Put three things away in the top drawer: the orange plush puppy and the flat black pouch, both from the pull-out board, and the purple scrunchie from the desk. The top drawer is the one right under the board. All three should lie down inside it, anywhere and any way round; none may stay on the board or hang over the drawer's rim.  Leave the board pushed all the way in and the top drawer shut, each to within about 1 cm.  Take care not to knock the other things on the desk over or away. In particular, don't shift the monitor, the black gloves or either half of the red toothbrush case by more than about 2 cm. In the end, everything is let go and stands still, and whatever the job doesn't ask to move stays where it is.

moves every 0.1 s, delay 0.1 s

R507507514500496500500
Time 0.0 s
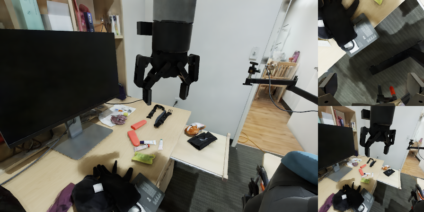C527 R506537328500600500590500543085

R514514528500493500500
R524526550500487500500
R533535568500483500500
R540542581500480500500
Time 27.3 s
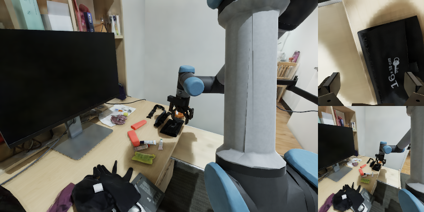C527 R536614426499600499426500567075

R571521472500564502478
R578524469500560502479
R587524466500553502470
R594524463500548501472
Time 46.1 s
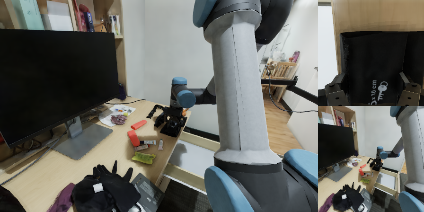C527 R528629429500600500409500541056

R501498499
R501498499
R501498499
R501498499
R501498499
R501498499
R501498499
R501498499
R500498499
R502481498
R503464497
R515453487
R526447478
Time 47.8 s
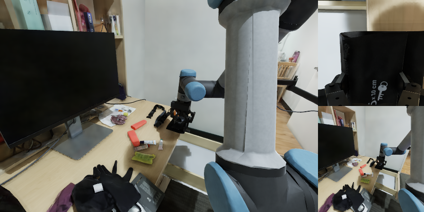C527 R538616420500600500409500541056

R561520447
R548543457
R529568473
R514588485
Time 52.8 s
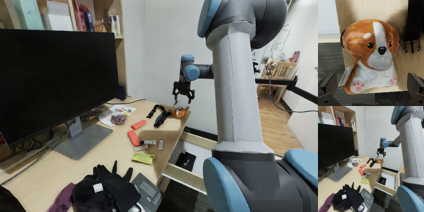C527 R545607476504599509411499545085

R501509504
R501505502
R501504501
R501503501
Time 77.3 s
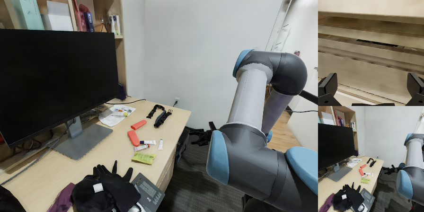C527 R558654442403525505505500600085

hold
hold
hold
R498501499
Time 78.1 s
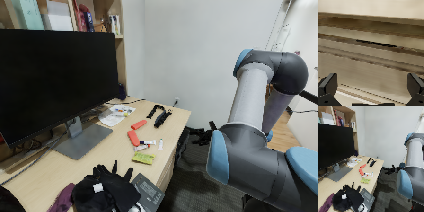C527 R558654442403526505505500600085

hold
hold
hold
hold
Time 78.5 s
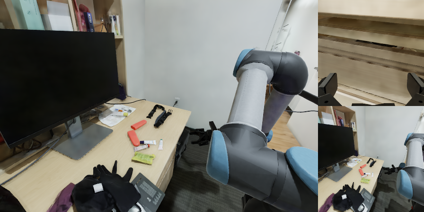C527 R558654442403526505505500600085

hold
hold
hold
hold
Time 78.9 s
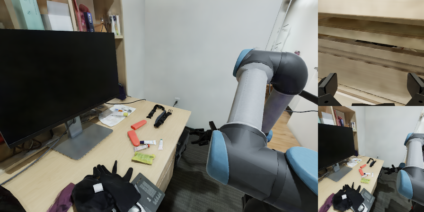C527 R558654442403526505505500600085

done
